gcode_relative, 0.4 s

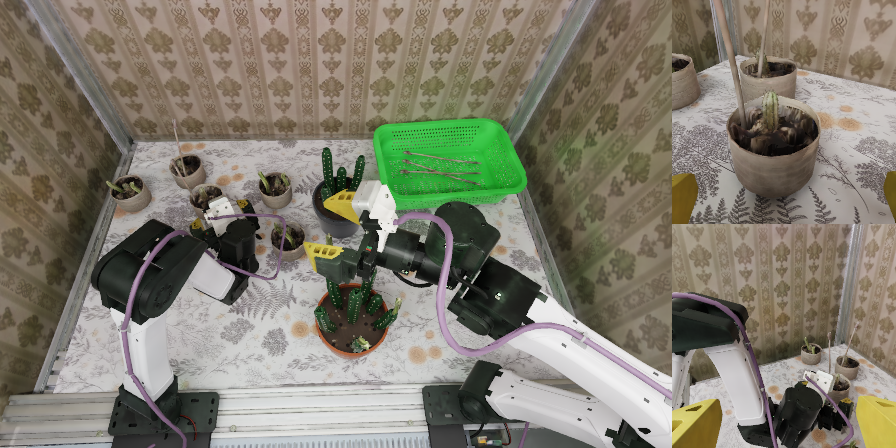R 189 -8 394, 40 92 -4, 92 -40 0, 69. L 423 241 84, 87 45 -17, 47 -88 5, 92. Camera -91 -12 840, 54 -3 -84, -3 -100 2

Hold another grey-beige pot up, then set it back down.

T1 G91 G1 X0.0 Y0.0 Z0.0 A-0.1 B0.1 C0.1 S69.7
T2 G91 G1 X3.7 Y-8.8 Z-4.9 A0.9 B0.1 C0.6 S93.0
